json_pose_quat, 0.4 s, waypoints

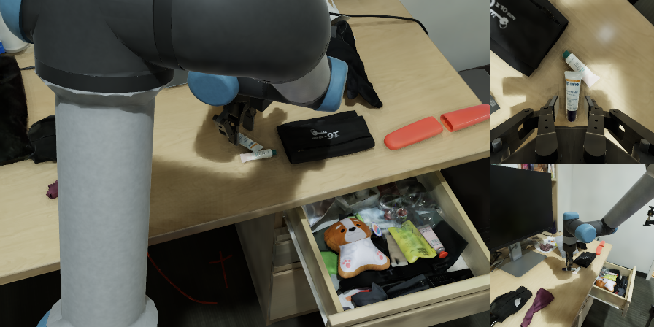R 521 -184 35, 0 0 -100, -60 80 0, 38. Camera -194 32 851, 60 -19 -78, -30 -95 0
{"arm": {"position": [0.521, -0.184, 0.035], "rotation": [0.001, 0.315, -0.949, 0.002], "gripper": 0.038}}

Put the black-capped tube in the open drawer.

{"arm": {"position": [0.519, -0.183, 0.024], "rotation": [0.002, 0.315, -0.949, 0.001]}}
